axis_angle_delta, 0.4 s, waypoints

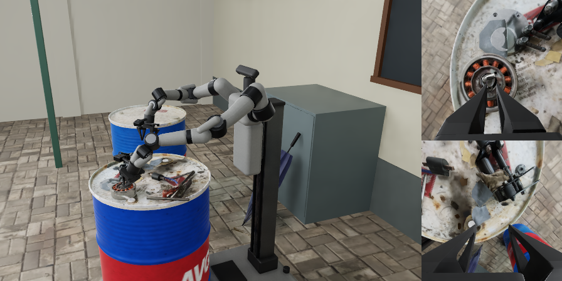R 503 -255 136, 19 17 -97, 64 -77 0, 62. L 687 76 54, 31 -36 -88, -83 -56 -6, 18. Base. Camera 935 1630 824, -37 -86 -34, -92 39 0

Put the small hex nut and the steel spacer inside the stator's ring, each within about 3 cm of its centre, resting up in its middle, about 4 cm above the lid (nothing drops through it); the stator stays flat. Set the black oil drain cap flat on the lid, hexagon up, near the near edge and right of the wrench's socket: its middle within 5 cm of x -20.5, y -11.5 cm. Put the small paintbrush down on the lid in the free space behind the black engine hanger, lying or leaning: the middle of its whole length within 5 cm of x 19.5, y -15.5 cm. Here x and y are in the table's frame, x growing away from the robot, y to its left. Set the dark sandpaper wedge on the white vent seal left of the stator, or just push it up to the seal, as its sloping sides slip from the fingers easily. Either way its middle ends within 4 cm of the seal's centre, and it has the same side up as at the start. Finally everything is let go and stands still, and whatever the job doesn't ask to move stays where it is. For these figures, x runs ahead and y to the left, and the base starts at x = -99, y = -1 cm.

right position: 0.0 0.0 0.0; rotation: 0.76 0.35 -0.54 0.1; gripper: 6.2
left position: -3.5 0.5 1.7; rotation: 0.61 0.46 -0.65 9.6; gripper: 2.3
base: 0.0 0.0 0.0
